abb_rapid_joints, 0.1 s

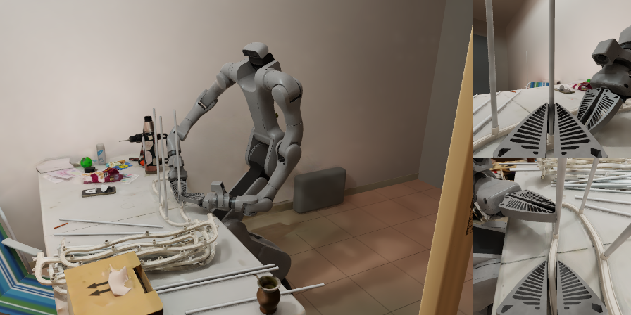R joints -92 -61 -17 -106 17 -7 40, 198 -150 19, 23 66 -71, 94 -33 0, 15. L joints 89 -1 6 -54 6 -55 -39, 225 -72 77, 66 -75 1, -75 -66 -1, 9. Base. Camera 1038 1577 941, -53 -78 -34, -83 56 0
T_ROB_R: MoveAbsJ [-91.6,-60.8,-17.2,-105.9,17.0,-7.2,40.1], vmax, fine, tool0;
T_ROB_R: g_MoveTo 15.0;
T_ROB_L: MoveAbsJ [88.8,-1.4,6.1,-54.1,5.6,-55.1,-39.0], vmax, fine, tool0;
T_ROB_L: g_MoveTo 9.1;
Set_base [0.0,0.0,0.0];

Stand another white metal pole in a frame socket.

T_ROB_R: g_MoveTo 8.5;
T_ROB_L: MoveAbsJ [88.9,-1.4,6.0,-54.3,5.7,-54.5,-38.9], vmax, fine, tool0;
T_ROB_L: g_MoveTo 5.2;
